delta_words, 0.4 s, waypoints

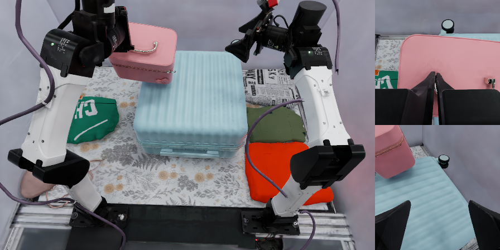R 151 414 557, -83 11 54, 52 -15 84, 86. L -169 384 515, 3 36 93, 100 -1 -3, 4. Camera 847, 1 86 51, 100 -1 0

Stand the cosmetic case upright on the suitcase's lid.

R right 0 tipaway 0 open 1 L right 57 down 11 away 14 tipaway 3 ccw 6 tipleft 1 close 4
